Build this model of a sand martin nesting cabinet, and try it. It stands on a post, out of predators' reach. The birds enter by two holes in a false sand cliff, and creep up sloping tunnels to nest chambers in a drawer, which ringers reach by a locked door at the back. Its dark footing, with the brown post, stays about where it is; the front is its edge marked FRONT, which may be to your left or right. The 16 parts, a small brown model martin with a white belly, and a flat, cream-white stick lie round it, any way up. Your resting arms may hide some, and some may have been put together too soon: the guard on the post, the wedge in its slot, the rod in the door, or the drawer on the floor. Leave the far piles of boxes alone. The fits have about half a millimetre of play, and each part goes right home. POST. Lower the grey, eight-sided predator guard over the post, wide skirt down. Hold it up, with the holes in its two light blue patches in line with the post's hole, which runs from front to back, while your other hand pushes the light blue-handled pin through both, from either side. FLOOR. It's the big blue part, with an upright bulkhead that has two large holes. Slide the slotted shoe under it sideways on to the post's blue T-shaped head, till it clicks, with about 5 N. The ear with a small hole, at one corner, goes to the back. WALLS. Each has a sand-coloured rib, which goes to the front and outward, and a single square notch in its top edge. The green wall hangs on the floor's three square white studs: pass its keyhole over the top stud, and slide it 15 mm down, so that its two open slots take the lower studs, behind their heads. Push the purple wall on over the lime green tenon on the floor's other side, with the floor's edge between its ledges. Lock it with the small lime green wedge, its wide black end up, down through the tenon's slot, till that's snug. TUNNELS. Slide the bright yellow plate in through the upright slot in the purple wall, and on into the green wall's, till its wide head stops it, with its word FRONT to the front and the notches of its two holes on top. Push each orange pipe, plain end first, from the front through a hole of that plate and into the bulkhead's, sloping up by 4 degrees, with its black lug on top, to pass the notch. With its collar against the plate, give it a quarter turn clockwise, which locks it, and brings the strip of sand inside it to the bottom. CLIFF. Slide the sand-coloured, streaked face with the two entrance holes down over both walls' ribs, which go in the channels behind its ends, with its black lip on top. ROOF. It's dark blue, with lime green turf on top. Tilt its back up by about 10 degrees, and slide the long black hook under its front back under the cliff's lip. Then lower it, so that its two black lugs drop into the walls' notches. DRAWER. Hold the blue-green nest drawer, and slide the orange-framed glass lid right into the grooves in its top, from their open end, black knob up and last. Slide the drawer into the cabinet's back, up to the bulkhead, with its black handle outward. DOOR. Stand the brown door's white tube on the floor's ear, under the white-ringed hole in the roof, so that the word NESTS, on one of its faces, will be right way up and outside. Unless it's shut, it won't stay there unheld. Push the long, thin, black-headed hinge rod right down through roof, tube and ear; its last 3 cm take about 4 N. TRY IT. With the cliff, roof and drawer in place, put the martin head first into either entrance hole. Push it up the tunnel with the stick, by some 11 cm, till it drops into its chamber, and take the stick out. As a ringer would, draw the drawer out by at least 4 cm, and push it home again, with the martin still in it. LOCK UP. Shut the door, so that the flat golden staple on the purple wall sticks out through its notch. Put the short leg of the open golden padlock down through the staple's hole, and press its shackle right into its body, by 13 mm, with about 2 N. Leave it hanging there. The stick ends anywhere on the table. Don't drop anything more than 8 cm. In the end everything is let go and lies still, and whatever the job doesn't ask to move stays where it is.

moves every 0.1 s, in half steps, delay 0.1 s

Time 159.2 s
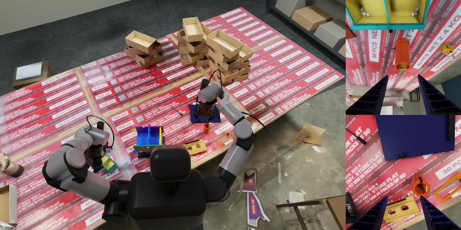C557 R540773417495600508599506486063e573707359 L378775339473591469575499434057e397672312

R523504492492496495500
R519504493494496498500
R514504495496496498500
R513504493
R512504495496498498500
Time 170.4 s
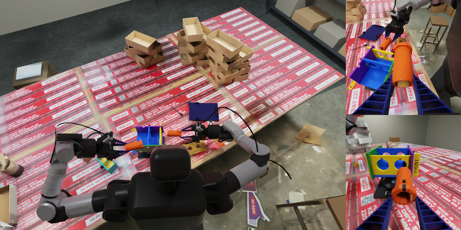C557 R503776396401512503503498600044e599736339 L438731354585547524529497404038e362734290

R482498495500496502490
R484498495
R488498497
R490498499
R488498497
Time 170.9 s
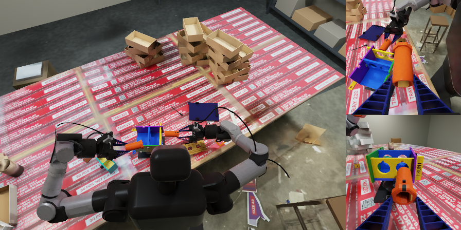C557 R499775395401511502501498600044e598736340 L438731354585547524529497404038e362734290

R488498497500496500490
R490498495
hold
hold
hold
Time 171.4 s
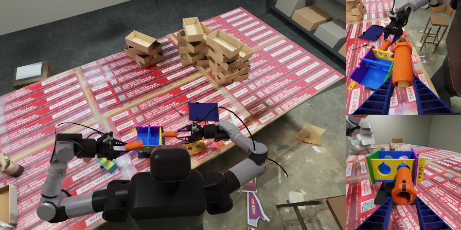C557 R497775395401511500500498600044e597737341 L438731354585547524529497404038e362734290

hold
R496498498500500498490
R492498495
R492496495500502498490
R492498497
R490498499
R490500501
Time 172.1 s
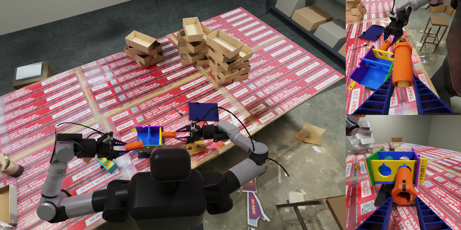C557 R495775394401512501501498600044e597736341 L438731354585547524529497404038e362734290

R488500499
R488500499
R488498499
R488498499
R492500499
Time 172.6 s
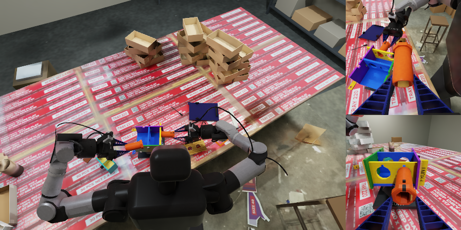C557 R492774394401512501501498600044e597736342 L438731354585547524529497404038e362734290

R492500499
R490500499
R488498499
R492500499
R492500499
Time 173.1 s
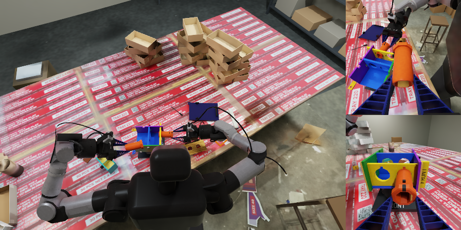C557 R490774394401512501501498600044e596736343 L438731354585547524529497404038e362734290

R490500499
R488498499
R492500499
R492500499
R490500499
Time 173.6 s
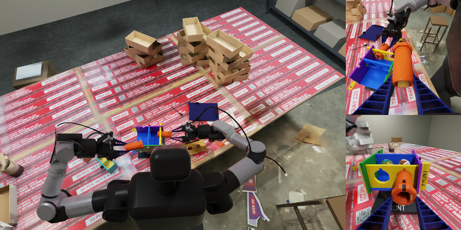C557 R488774394401512501501498600044e596737344 L438731354585547524529497404038e362734290

R488498499
R492500499
R492500499
R490500499
R488498499
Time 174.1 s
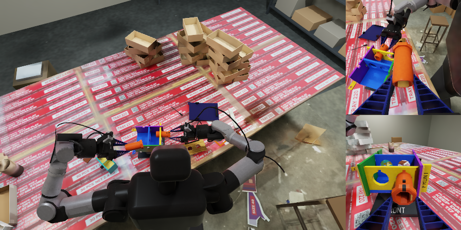C557 R486774394401512501501498600044e595737344 L438731354585547524529497404038e362734290

R492500499
R492500499
R490500499
R488498499
R492498499
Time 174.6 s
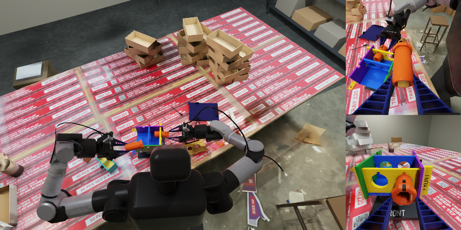C557 R484774394401512501501498600044e594737345 L438731354585547524529497404038e362734290

R492500499
R490500499
R488498499
R492500499
R492500497
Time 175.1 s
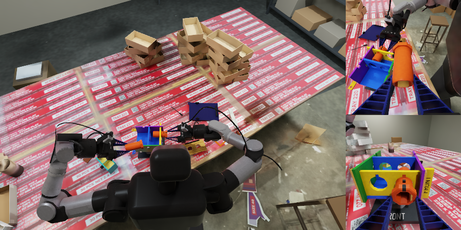C557 R481774394401512501501498600044e593738346 L438731354585547524529497404038e362734290

R490500499
R488498499
R492500499
R494500500
R492500499
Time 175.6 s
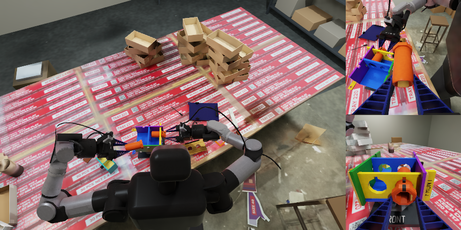C557 R479774394401512501501498600044e592738347 L438731354585547524529497404038e362734290

R490500499
R490498499
R492498499
R492500499
R492500497
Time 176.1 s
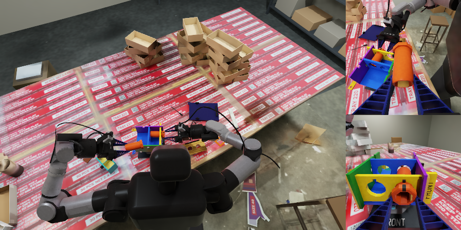C557 R477773394401512501501498600044e592738348 L438731354585547524529497404038e362734290

R492500497
R492500499
R492500499
R492500499
R492500499
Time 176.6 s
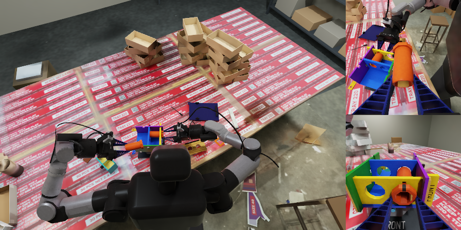C557 R476773394401512501501498600044e591738349 L438731354585547524529497404038e362734290

R494500498
R500500500
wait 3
R498500498484498501490
R498500496468498500490
R498500498462498499490
R498500498462496499490
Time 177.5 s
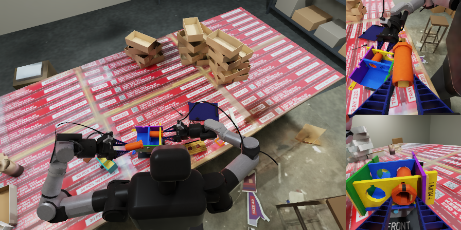C557 R475773394401512498500513599044e589738351 L438731354585547524529497404038e362734290

R498502498462496501490
R498500498462496501490
R498500498462496499490
R498500498464498499490
R498500498464498501490
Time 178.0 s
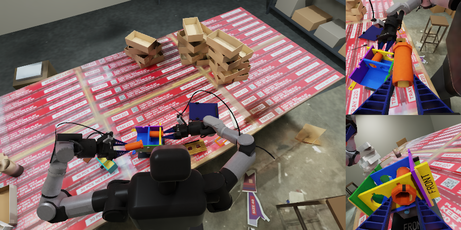C557 R475773394401510491497547588044e585737355 L438731354585547524529497404038e362734290

R498500498462496501490
R498500498462496499490
R498500498462496499490
R498500498462498499490
R498500498462498499490
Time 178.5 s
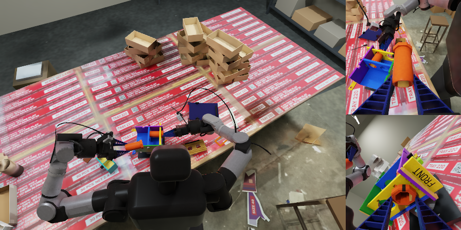C557 R475773393401506486496575566044e580738358 L438731354585547524529497404038e362734290

R498500498462496501490
R498500498462496501490
R498500498462498499490
R498500498464498499490
R498500498464496501490
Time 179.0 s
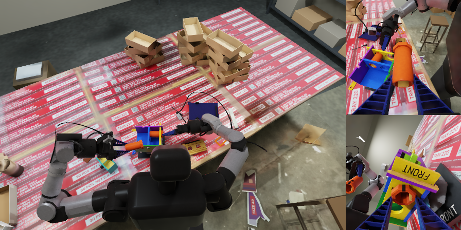C557 R475773393401501483494594535044e576740360 L438731354585547524529497404038e362734290

R498500498462496501490
R498500498462498501490
R498500498462498501490
R498500498478498500490
hold
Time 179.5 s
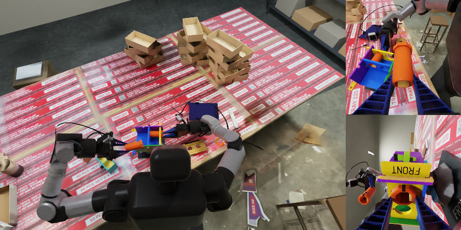C557 R475772393402494482493600502044e573743361 L438731354585547524529497404038e362734290

hold
hold
R498500498498498500514
R498500498498498500509
R498500498500500500507
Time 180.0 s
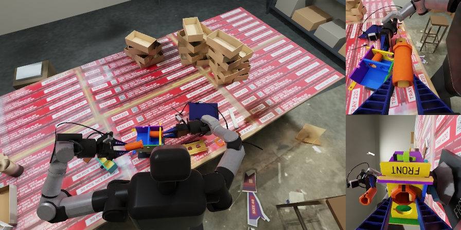C557 R475772393402494481493600500048e572744362 L438731354585547524529497404038e362734290

hold
hold
hold
R518502503
R535504509
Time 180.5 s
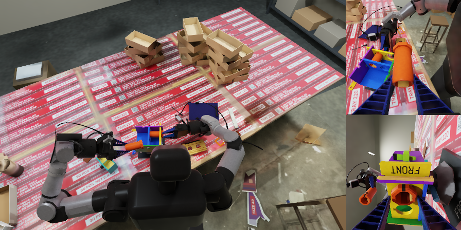C557 R476772392402493481493600500052e573743361 L438731354585547524529497404038e362734290

R557492512506502498510
R568476509510502499510
R548478505508500501506
R521446485518498501500
R512408469532498502500
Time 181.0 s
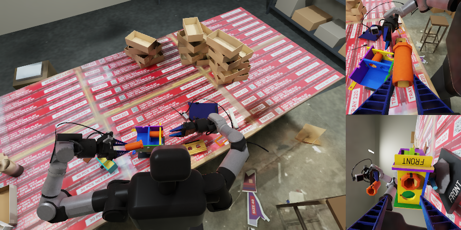C557 R487768393402495481493600507062e578739359 L438731354585547524529497404038e362734290

R503388452540496505500
R492400439540494505500
R475414434540492507500e534458468
R458426435538492507500e522470477
R452444446532490506500
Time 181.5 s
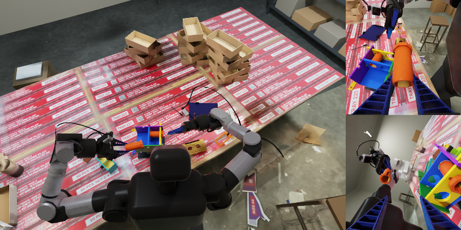C557 R484744380403498475488591540062e589725352 L438731354585547524529497404038e362734290

R451458456528488504500
R454466465524488504500
R456468465524486502500
R458472469524486500500
R464474473520488499500
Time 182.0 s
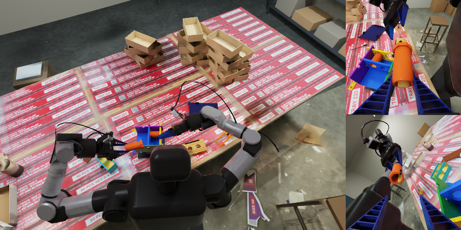C557 R472735369406503465480579559062e586720354 L438731354585547524529497404038e362734290

R479484484512492501500
R481492489506496500500
R479498490
R479498488504498500500
R485498491
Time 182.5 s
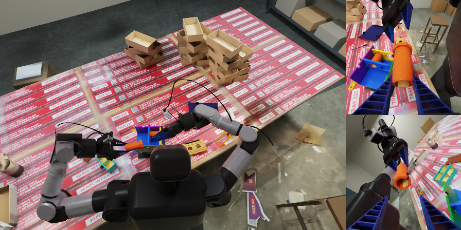C557 R465732365408506460477573564062e582718357 L438731354585547524529497404038e362734290

R486496495
R490498497
R490498495502500498500
R490498495
R490498495
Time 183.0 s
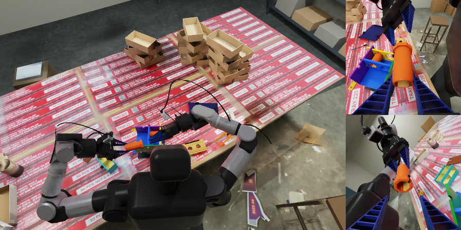C557 R462732363409507460477572565062e580718358 L438731354585547524529497404038e362734290

R492500497502498500500
R496500500
hold
hold
hold
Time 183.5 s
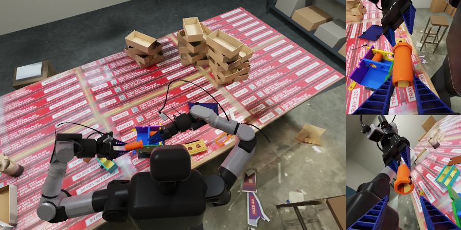C557 R461732362409507459476572565062e579718358 L438731354585547524529497404038e362734290

hold
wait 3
R486500493498500500500
R477500488498498498500
R477500486
R480502493
